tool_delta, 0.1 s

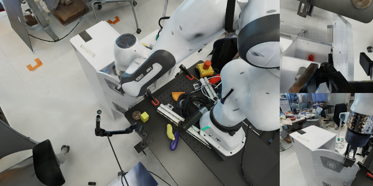R -65 803 445, -5 100 3, -54 0 -84, 52. Camera 1281, 0 89 46, 100 0 0

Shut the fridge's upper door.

R502500499500500500496
